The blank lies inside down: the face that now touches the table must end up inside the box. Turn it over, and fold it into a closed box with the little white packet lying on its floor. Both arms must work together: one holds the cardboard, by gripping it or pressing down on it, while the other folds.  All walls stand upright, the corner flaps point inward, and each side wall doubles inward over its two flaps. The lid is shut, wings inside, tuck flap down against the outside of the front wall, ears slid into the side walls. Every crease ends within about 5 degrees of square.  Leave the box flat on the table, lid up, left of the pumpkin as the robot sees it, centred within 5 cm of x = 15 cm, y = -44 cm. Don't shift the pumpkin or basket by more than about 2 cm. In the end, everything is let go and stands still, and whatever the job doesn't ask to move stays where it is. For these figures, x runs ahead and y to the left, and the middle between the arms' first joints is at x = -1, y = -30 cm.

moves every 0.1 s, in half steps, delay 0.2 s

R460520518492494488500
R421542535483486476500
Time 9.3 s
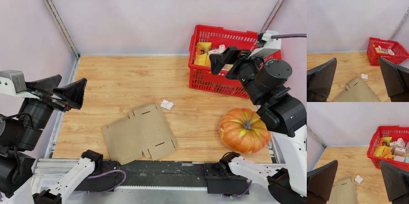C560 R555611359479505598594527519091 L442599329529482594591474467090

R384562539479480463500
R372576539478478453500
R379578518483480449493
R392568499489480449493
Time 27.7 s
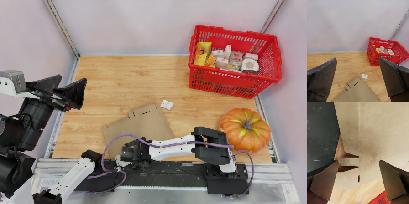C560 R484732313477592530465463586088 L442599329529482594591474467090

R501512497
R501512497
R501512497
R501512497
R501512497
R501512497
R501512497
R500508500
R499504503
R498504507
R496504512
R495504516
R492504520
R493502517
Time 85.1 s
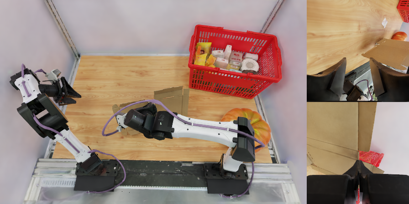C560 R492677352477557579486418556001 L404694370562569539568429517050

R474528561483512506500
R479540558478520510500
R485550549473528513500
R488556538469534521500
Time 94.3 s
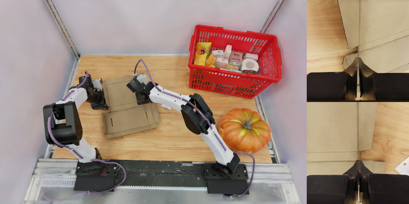C560 R481728384488583555597500523001 L432727373526590534595470507001

R501504497 L507510496
R501504497 L505508496498492513500
R501504497 L504506494496486527500
L505504496496480539500
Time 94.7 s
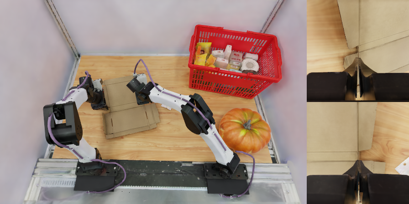C560 R481728384487583554597500523001 L433727373525590535595471508001

R501502497 L507502496496476544500
L505502496494474546500
R501502497 L503502495494472546500
L498504494494480534500
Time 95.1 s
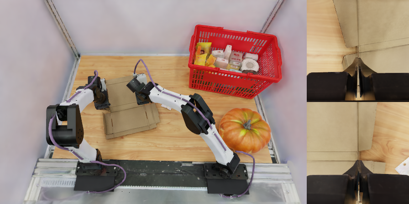C560 R481728384487583554597500523001 L434727373502593536598491517001

L496504493492486522500
L492504494491492510500
L494506494491496505500
L494506494491496505500
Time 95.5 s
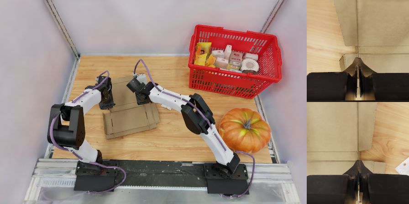C560 R481728384487583554597500523001 L435727373489592537597502524001

L494504494491498505500
L494504494491498505500
L494504494493498504500
L493504492
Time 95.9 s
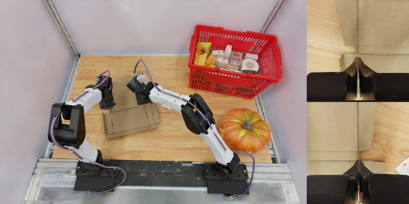C560 R481728384487583554597500523001 L435727374488593535597504525001

L493504492
L494502494
L494502496
L494502496
L494502496
L494502496
L494502496
L496502495
L494502496
L496502495
L496502495
L496502495
L496502495498500501514
L497502497498500501513
L499502498500502500511
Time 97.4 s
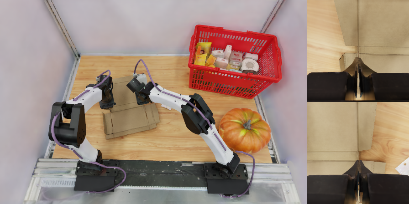C560 R481728384487583554597500523001 L435727373486593534597505525002

L511500509504504494500
L515498514508504491500
L515498514508504491500
L518470504508504491500
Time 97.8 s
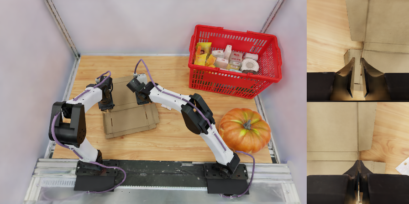C560 R481728384487583554598500522001 L433728371482594530596510526013

L523442494506504492500
L515438463513498483500
L511440437521494474500
L508456436524492471505
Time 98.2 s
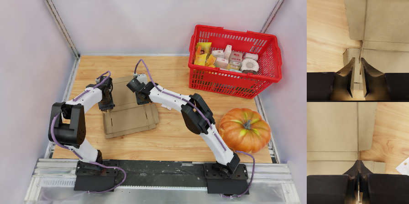C560 R481728384488583554598500522001 L434725369484594531596508525013

L504480425523488467509
L502494430524486464508
L505502439520488466500
L508500442524488464505
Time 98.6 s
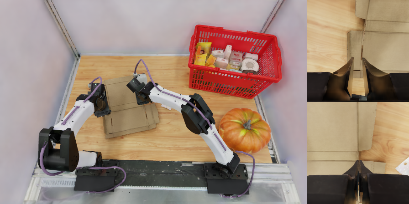C560 R481728384488583554598500522001 L433721356493591541595493530021

L512498454528490465505
L511508450525492466500
L513502470518496473500
L514498480517498475505
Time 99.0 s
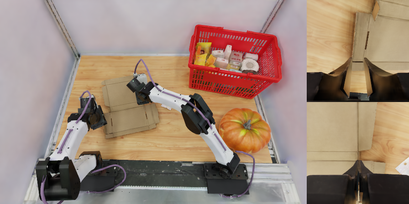C560 R481728384487583554598500522001 L431723345502587550590477536025

L517502482512502479505
L514512472510502480500
L511504477511502484500
L513500483512506485500
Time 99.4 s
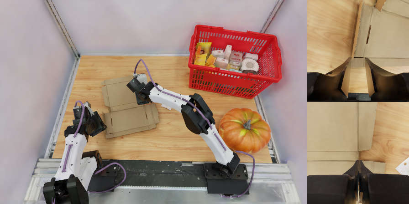C560 R481728384487583554597500522001 L431724341507583556586467539030

L515502482508506487500
L514506480506508487500
L514506478506506487500
L513504481506506487500
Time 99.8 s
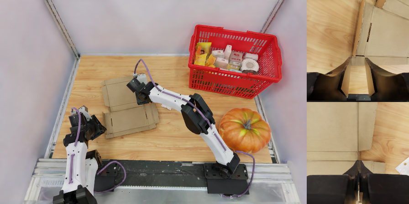C560 R481728384487583554597500522001 L431724339509579561584461538030

L514502487505508490500
L516500492503510491500
L518498496502510493500
L514496497503508495500
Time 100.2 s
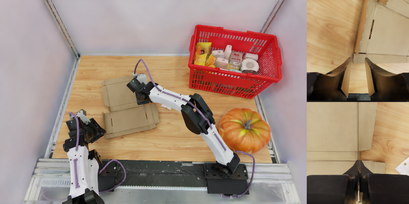C560 R481728384487583554597500522001 L431725337511577563582457539030

L512496498503508495500
L513496500503506495500
L511498501501506496500
L506498500
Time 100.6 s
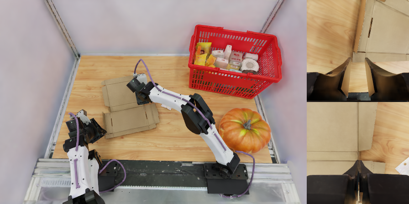C560 R481728384487583554597500523001 L432725336513577563582456537030

hold
hold
hold
hold
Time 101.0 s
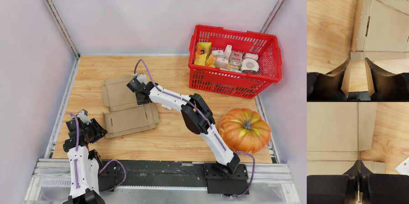C560 R481728384487583554597500523001 L433725336515576563582455535030

hold
hold
hold
hold
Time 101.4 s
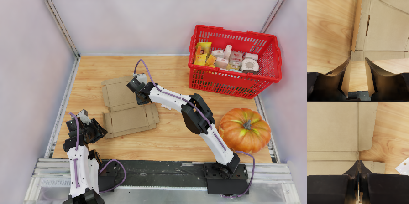C560 R481728384487583554597500523001 L433725336515577562582455535030

L498506501
L498514501497502499500
L496522501497504497500
L496528501494504496500
L497522503
L500514506504504501500
L503510508509502501500
L503510508509502501500
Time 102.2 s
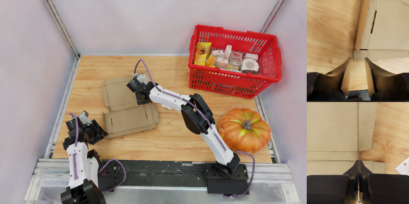C560 R481728384487583554597500523001 L433729335518580557581455537030

L504512507507502502500
L506512506507500502500
L504512507507500502500
L503508508507500502500
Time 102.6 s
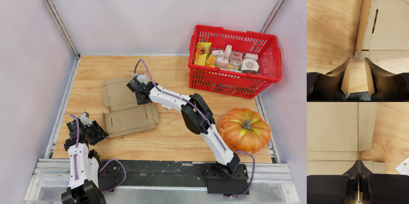C560 R481728384487583554597500523001 L433731335518579558582455536030

L499504509
L499500509
L498500507
L500502506
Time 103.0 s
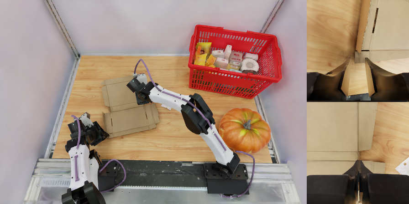C560 R481728384487583554597500523001 L433732335518578559582455535030

L500502506
L500500506
L499500504
L497500503
hold
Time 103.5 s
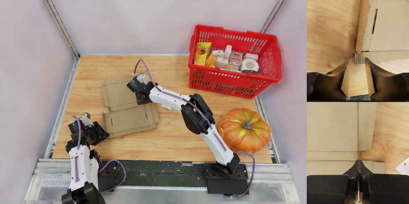C560 R481728384487583554597500523001 L434732335518578560582454534030

hold
hold
L504500501
L509500501
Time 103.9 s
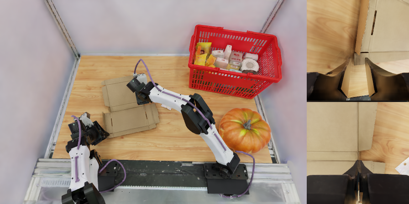C560 R481728384487583554597500523001 L433732336518577561582454534030

L514500504
L515500506
L508494506496496499500
L503486509495498497500
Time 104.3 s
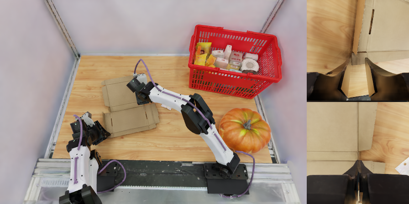C560 R481728384487583554597500523001 L436732336519578560583454533030

L504478511494500496495
L503470516496502495495
L505464521499504496488
L509462520501504496491
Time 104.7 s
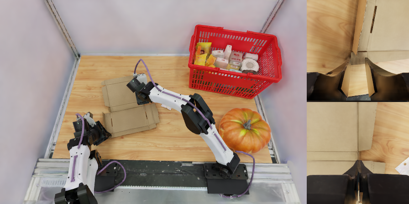C560 R481728384487583554597500523001 L436733335518581556582456537027

L514468516498506494486
L515472514496504495491
L512476511497504497484
L507480508499502498490
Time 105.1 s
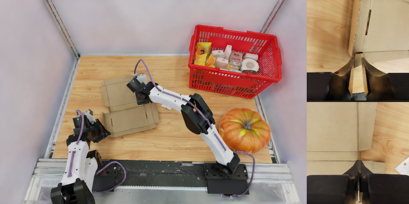C560 R481728384487583554597500523001 L437730337521581555582455536010

L501482508
L496486506
L496486506
L496486506
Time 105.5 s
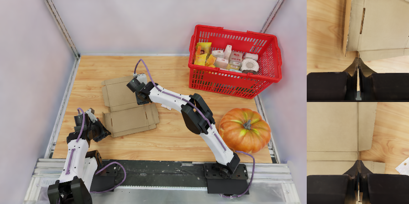C560 R481728384487583554597500522001 L439730338523581554582454535001

L496486506497504516500
L497488505491510528500
L502492506486514541500
L502496506484514546500
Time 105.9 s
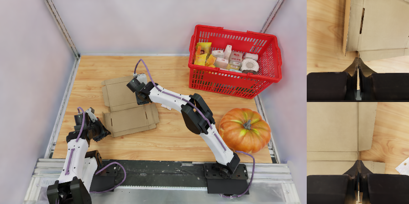C560 R481728384487583554597500522001 L439728338520583552585458533001

L501500504484512547500
L501500504484510547500
L501502504486508547500
L501502502487508549500
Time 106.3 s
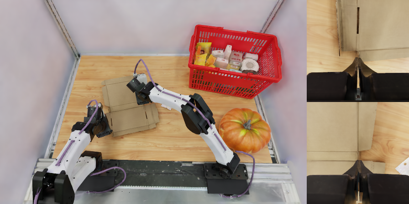C560 R481728384487583554597500522001 L441727339505590544595482525001

L496502501491504535500
L491500499494498521500
L489498498499494509500
L490498495499496504500
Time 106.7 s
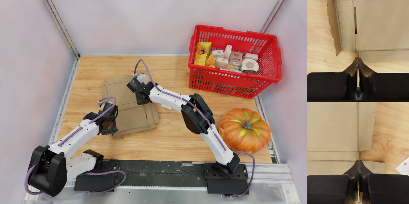C560 R481728384487583554597500522001 L443728339491592537598502519001

L491498497499496504500
L491500497
L491500497
L491500497
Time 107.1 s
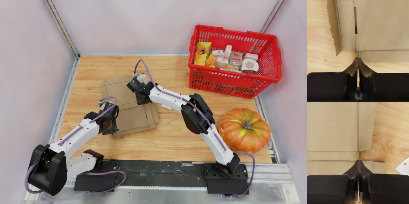C560 R481728384487583554597500522001 L443728339490592537598502520001

L491500497
L491500497
L491500497
L492500496
L493500498
L493500498
L493500498
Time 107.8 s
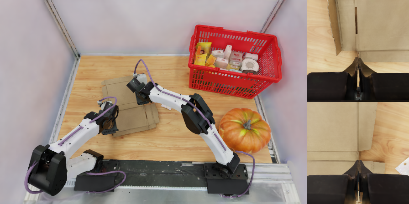C560 R481728384487583554597500522001 L442728339490592538598502521001

L495502497
L495502497
L497502497
L497502497
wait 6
